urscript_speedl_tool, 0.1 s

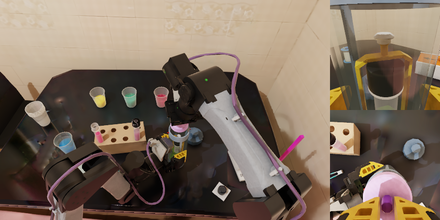R 46 504 390, -10 91 39, 98 2 21, 10. L 43 660 385, 79 -1 62, 62 0 -79, 68. Camera 788, 0 77 64, 100 0 0

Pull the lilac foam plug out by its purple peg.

speedl(in_tool([-0.003, 0.008, -0.005, 0.01, 0.03, 0.01]), a=5) # right
rq_move(255) # right
speedl(in_tool([0.000, 0.000, 0.000, 0.00, 0.00, 0.00]), a=5) # left
rq_move(181) # left
